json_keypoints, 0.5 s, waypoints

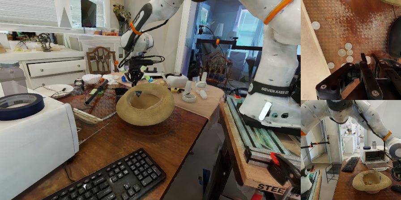R 645 -210 83, -1 4 -100, 64 77 3, 16. Camera 285 666 414, 24 -88 -42, -95 -30 7
{"arm": {"points": [646.1, -215.1, 203.2, 633.7, -223.9, 82.8, 656.4, -196.4, 83.8]}}

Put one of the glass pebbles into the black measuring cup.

{"arm": {"points": [721.9, -200.8, 189.0, 715.4, -207.7, 69.0, 731.2, -195.4, 69.1]}}
